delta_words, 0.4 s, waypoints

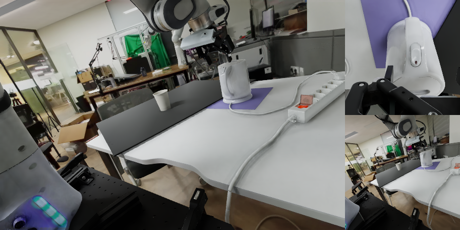R 179 105 742, 27 91 32, -73 -2 69, 89. Camera 307, -10 34 93, 96 29 0

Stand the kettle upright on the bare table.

R left 3 up 2 near 8 tipnear 1
